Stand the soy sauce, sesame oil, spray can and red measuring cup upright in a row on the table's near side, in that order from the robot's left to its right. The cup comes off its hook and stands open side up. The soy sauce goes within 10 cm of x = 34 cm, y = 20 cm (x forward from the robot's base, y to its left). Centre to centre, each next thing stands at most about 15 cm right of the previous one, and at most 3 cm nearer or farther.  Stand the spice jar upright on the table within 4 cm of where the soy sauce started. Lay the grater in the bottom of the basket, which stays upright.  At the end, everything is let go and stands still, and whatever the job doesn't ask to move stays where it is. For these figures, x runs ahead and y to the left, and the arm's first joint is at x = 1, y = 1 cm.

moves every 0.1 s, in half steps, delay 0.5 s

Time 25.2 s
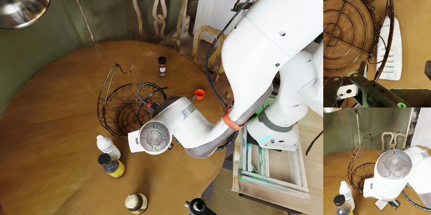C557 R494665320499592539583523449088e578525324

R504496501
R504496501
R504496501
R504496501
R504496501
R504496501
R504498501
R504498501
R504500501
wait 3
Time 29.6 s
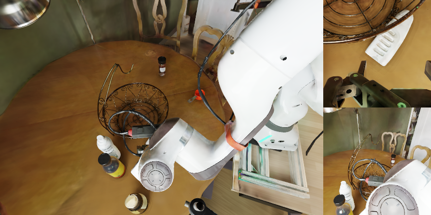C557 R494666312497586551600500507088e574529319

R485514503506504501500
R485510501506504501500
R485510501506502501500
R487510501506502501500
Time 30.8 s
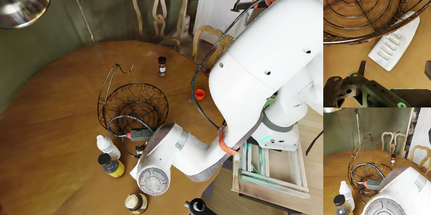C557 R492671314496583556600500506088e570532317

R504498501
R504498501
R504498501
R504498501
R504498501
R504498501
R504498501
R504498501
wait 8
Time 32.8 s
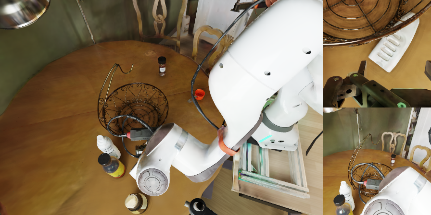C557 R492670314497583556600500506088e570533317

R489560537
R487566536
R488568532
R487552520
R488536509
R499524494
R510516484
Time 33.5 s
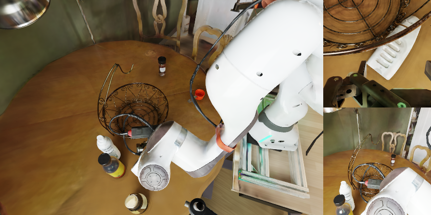C557 R492674318496582557600499507088e569533317

R522516476
R535514471
R544512471
R547508474
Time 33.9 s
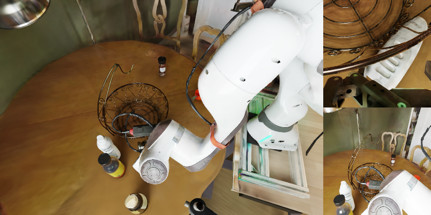C557 R492679322497582557600499507088e566536317

R533502481
R530500486
R526498487
R525500489
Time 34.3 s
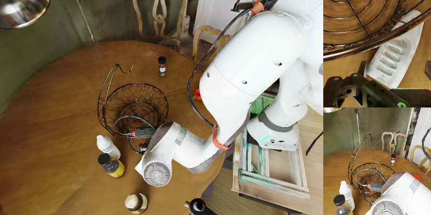C557 R495681320497582557600499506088e566536317

R521500490
R519500490
R519500490
R519500490
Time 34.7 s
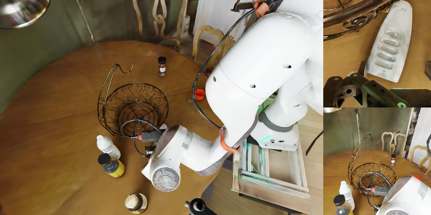C557 R500681317497582557600499506088e568535316

R519500490
R516500491
R510500492
R506500491
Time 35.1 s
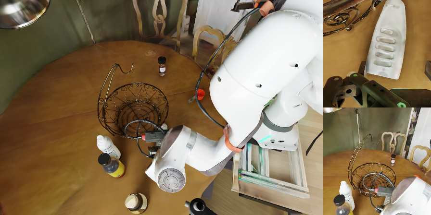C557 R504681317497582557600499506088e569533316

R502500492
R500502492
R498502491
R498502491
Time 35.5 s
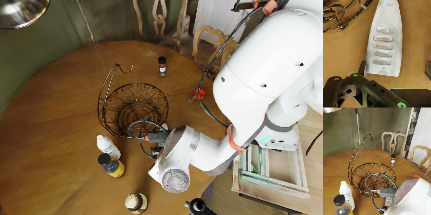C557 R506681317497582557600499506088e570532316

R499502494
hold
hold
hold
hold
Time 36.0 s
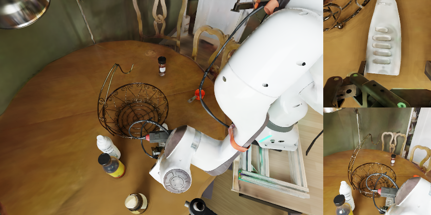C557 R507681316497583556600499506088e571532316

hold
R489496510500504500500
R482494516500506500500
R482492526500508500500
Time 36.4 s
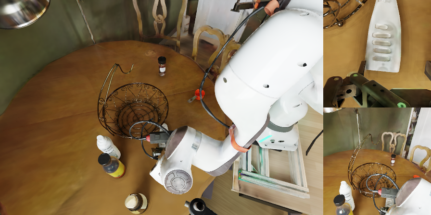C557 R507681315497583556600500506088e571532316

R483494531500510498500
R487494530499510498500
R491496522499510498500
R495498519499508496500
R496498518499506496500
R497500520499506496500
R497500522499504496500
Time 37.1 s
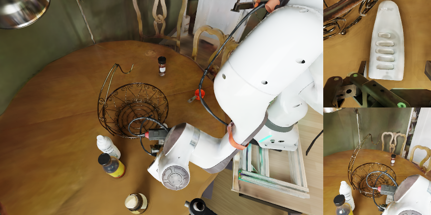C557 R505680319497582556600501504088e571532316

R498500518499504496500
R499500514
R500500508
R501500506
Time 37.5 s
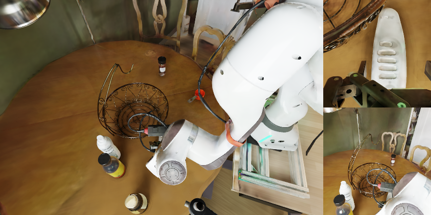C557 R504680321498582557600502501088e571532317

R501500506
R501500506497502495460
R501500504497500495460
R500500502497500495460
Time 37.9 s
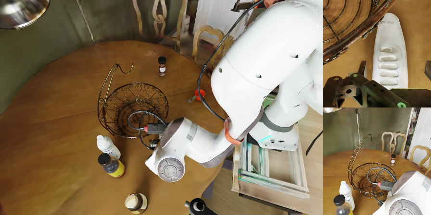C557 R504680323499582557600502500088e571532318

R499500498499500498460
R499500496499500498460
R499502494500498500460
R499502496500498500460
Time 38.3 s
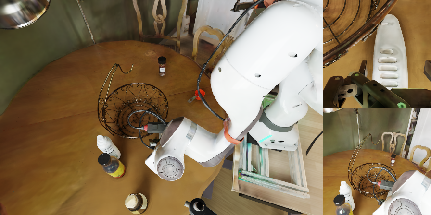C557 R504680324499582557600501499082e571532318

R499502496500500500460
R499502498500500500460
hold
hold
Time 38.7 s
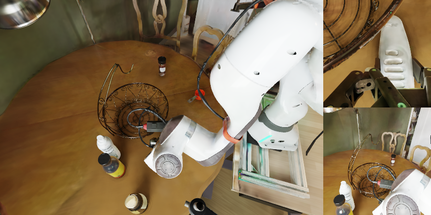C557 R504679325501583556600500499050e571531319

hold
hold
hold
hold
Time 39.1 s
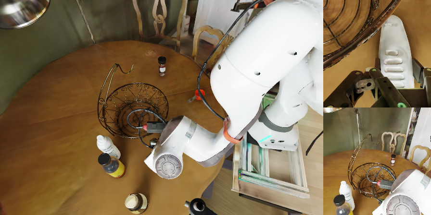C557 R504679324501583556600500499049e571531319

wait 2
R512488494
R524474487
R553442486
R582412492504500499490
R603384508508500500490
R614366520510498500490
R592392521506498501490
R568386536506496501490
R544378551504494501490
R507372565504492499490
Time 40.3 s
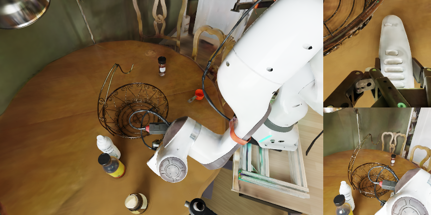C557 R509675321501583556600499499049e575528320

R479372573502492500490
R460398575500492500490
R449426568500492500490
R439456560500492498490
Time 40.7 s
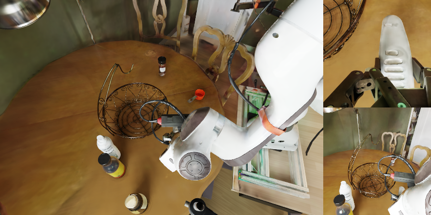C557 R518660324500581559600500500049e590519324

R429478551502492499490
R420498545502492499490
R412516541502490500490
R407534536502490500490
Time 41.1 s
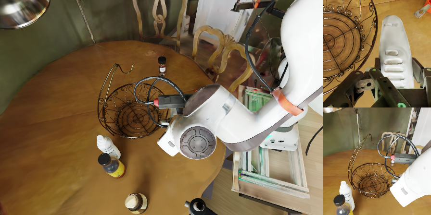C557 R514643333497580559600500505049e601515329

R406544534502490500490
R409552530500490500490
R409554528500490500490
R412560527500488500490
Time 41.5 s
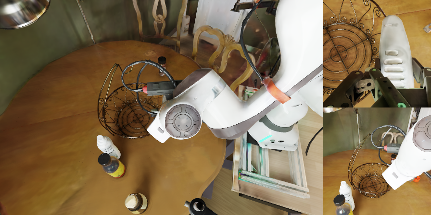C557 R505639340496581559600500508049e600515331

R414564527500488500490
R420570525500488500490
R423574521498488501490
R428578518498488501490
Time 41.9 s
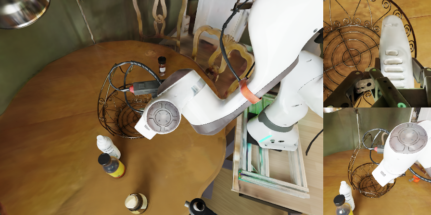C557 R494644344494581558599499511049e590518330

R432576517498488501490
R447556514500490502490
R454550512501490502490
R458542511501490502490
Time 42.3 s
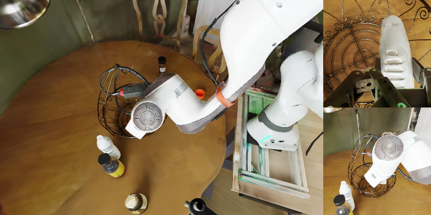C557 R483653347492582557599499516049e579524329

R461538509501492502490
R465536510500492502490
R471532510501494502490
R478528507501494502490
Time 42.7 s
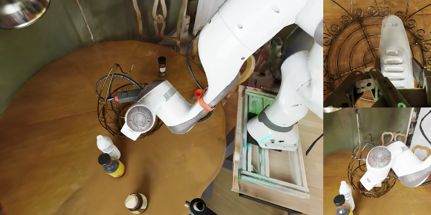C557 R476663349490583555598499519049e570530329

R484524507
R486520505
R486520505
R486518505
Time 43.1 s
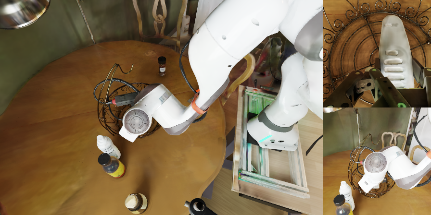C557 R473669350489583554598499521050e566534328

R486514505
R488510506
R488504506
R488502506
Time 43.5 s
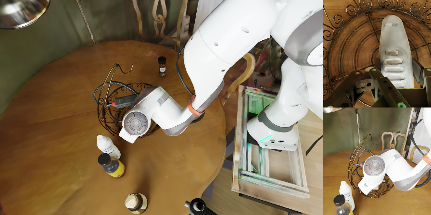C557 R472673350489584554597498523050e563536328

R489500504
R491500504
R493500504
R496500501
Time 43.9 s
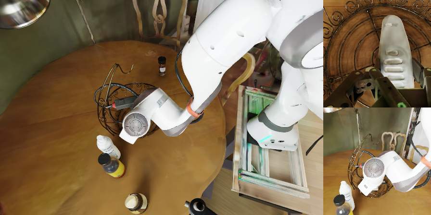C557 R472675350489584554597498523050e562538328

hold
R499500496
R501500496
hold
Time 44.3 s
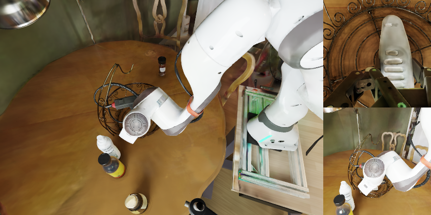C557 R471675350488583554597499524050e562538328

hold
hold
hold
hold
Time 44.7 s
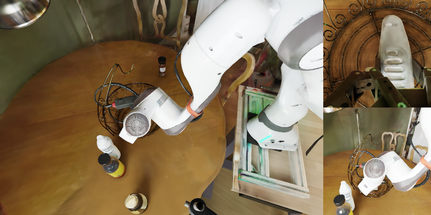C557 R470675350487583554597500524050e562538328

hold
hold
R500502500
R500506500
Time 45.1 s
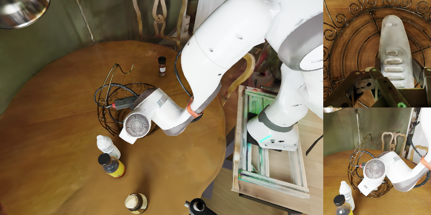C557 R470675350487583554597500524050e562538327

R500506500500500500519
R500506500500500500519
R498504500500500500519
R498502500500500500513
R500478490
R502456482
R526420469498512501508
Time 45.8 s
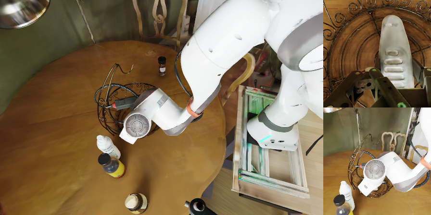C557 R471676350487583555597500524053e561538327

R553390459496526501508
R583368452493540503506
R607358447493548504500
R595394463494536501500
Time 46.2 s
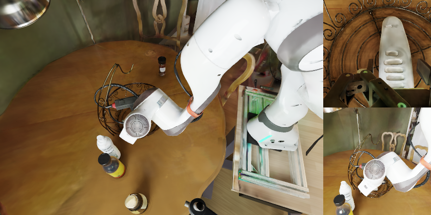C557 R470675350486583555597500524069e562538327

R592408466494538501500
R590418468492542500500
R583424462491550502500
R576426456491552502500
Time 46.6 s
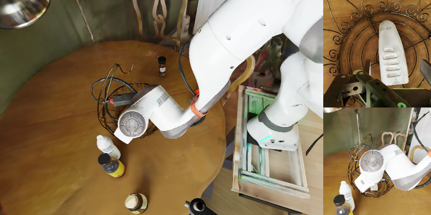C557 R472663345490583555599504512077e568532327

R564434453491554502500
R554442455492554500500
R539452456492554500500
R531460454492554500500
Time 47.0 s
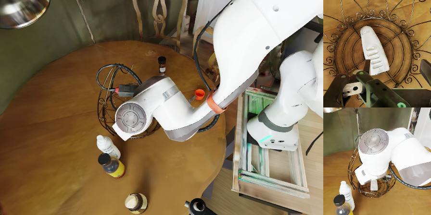C557 R481649340498585553599507492077e578525327

R525466453494556501500
R520472451494556501500
R514478450492556500500
R508484448492556500500
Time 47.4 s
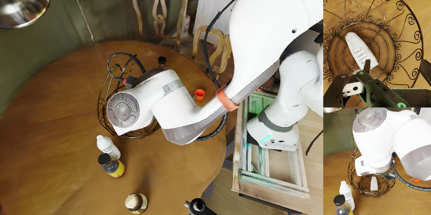C557 R488640335509587549593510466077e583522327

R504486449492556500500
R502486449494556499500
R499484451494554499500
R495484450494554501500
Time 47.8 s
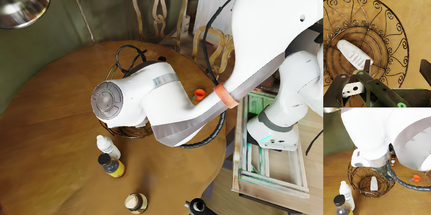C557 R490635330518589543580512441077e583522326

R493484449492556500500
R491482449492556500500
R488480446492556500500
R486480445494554501500
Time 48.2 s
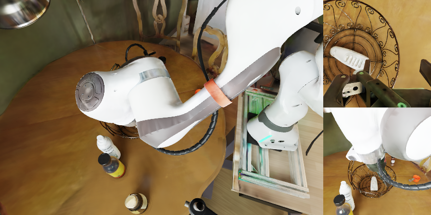C557 R489632324525591534560513421077e580524326

R483480443494554501500
R479480440494554501500
R473480438494554501500
R471480440494554501500
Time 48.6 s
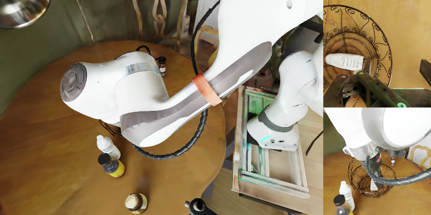C557 R487630317529593524536512408077e577525325

R467482441494554501500
R462484442494554501500
R460486443494552501500
R455490444493552503500
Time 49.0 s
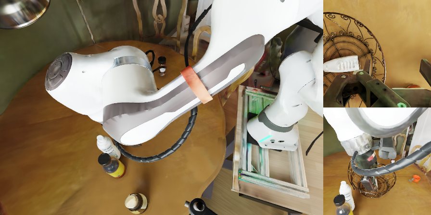C557 R483628310530594514509512401077e575527324

R453492448493552503500
R448494449495552505500
R442496450494552507500
R438498449494552509500
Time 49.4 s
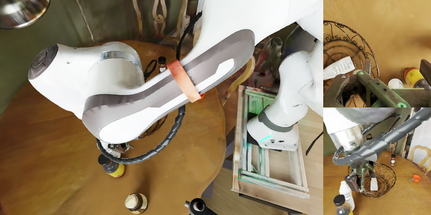C557 R476626304528596504480510402077e572530323

R441500451494550507500
R446500457494544507500
R455502463495536505500
R470500470495524503500
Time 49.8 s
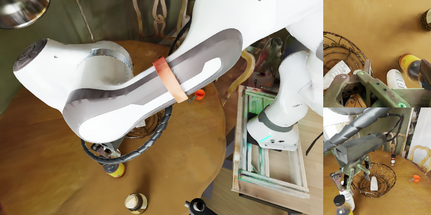C557 R469625298524597496454507411077e568533322

R475500474496520501500
R479498475496518501500
R479498475496516501500
R481498475495514503500
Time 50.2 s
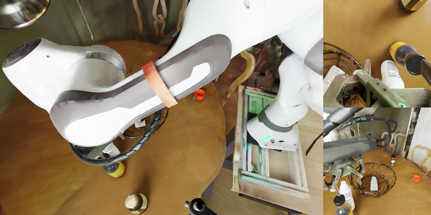C557 R460625293517598490434504425077e565535321

R481500475495514503500
R483500477496514501500
R487500478496512501500
R490500481494508499500
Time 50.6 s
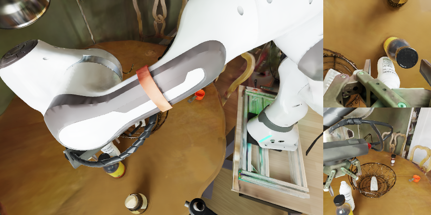C557 R456625292514598489426503433077e564537320

R496498483494504499500
R498498483494502499500
R502498484494502499500
R502498484494500499500
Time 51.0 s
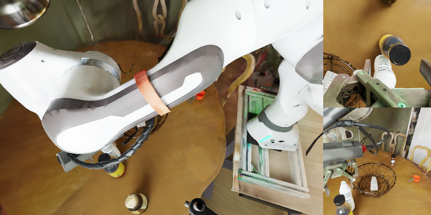C557 R453625290511599489421502439077e563538319

R503498488
R502498492
hold
hold
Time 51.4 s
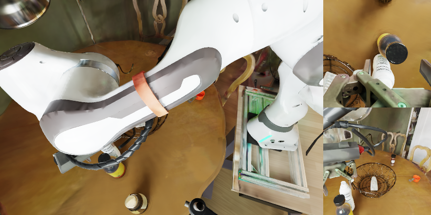C557 R452626290510599489419501441077e563539319

hold
hold
R500514500
R499528498
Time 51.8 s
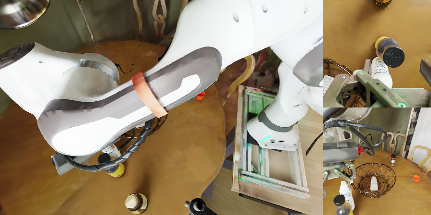C557 R452625288510599486419500442077e563539319

R499542496
R497548495
R495546495
R497538495
R499530496
R503524497
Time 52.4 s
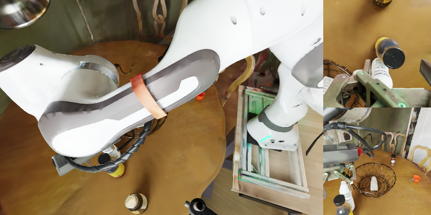C557 R453627288511598486419501442077e562540319

R505522497
R505522497
R507522496
R507518497
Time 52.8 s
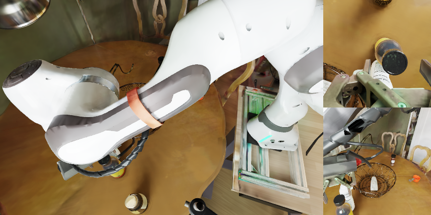C557 R452634287512598487419502442077e560542318

R507514497
R505508497
R504504499
R504504499
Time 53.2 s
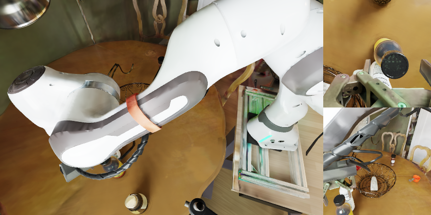C557 R452637287511598487419502442077e559543317

R504504499498498501460
R506502499498498501460
R507500497498500501460
R507496497498500500460
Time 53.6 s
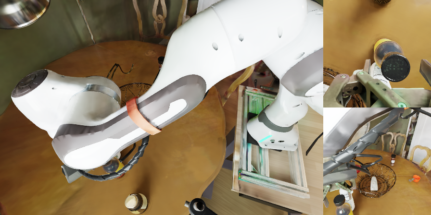C557 R452638287511598487419502442077e559543317

R509494498498500500460
R506492499500500500460
R504492501500500500461
R504492501500500500462
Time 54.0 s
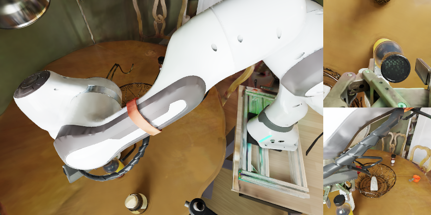C557 R452639287511599487419501441060e559543317

R501492502500500500462
R500492502
R497492503
R497494503
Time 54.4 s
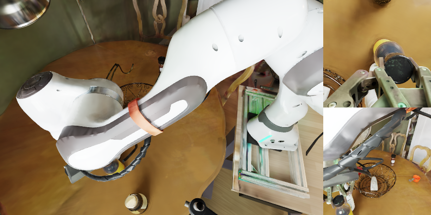C557 R452639286511598486419500441039e560543317

R497494503
R498496501
hold
hold
